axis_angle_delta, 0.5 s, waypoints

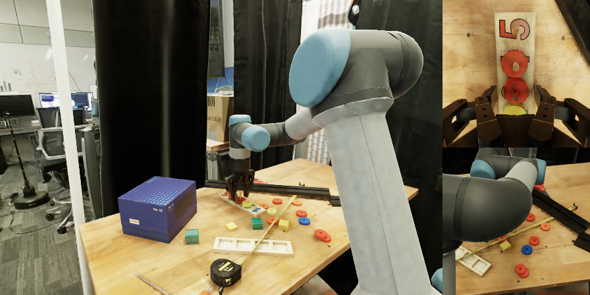R 622 -153 38, 1 -1 -100, -9 -100 1, 51. Camera 52 474 444, 71 -66 -25, -69 -73 -3

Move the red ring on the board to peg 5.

position: -0.1 0.1 -0.2; rotation: 0.58 0.82 0.01 0.4; gripper: 1.7
